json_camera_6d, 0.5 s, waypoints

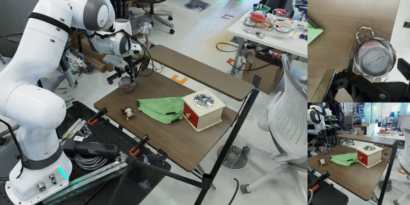R -152 -126 1444, -1 75 67, -84 -37 40, 84. Camera 939, 0 -74 -67
{"arm": {"position": [-0.152, -0.126, 1.444], "rotation": [-0.544, 0.556, -0.629, -0.839, -0.369, 0.400], "gripper": 0.084}}

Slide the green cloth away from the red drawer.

{"arm": {"position": [-0.105, -0.129, 1.389], "rotation": [-0.590, 0.531, -0.608, -0.808, -0.396, 0.437], "gripper": 0.072}}
